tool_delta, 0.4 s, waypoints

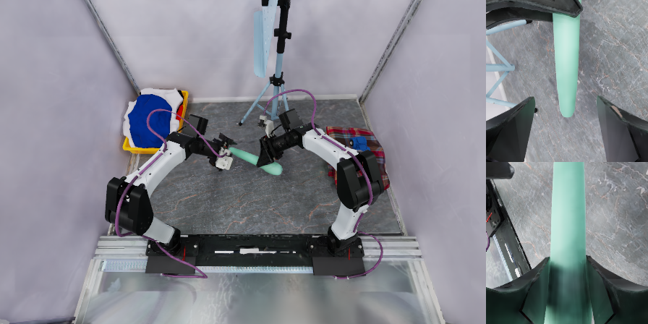R 38 819 468, -80 60 -1, 44 60 67, 39. L -72 774 483, 81 58 8, -36 59 -72, 68. Camera 957, -3 87 50, 100 4 0

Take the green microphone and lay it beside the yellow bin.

R503494498503502499461 L500500500500500500499
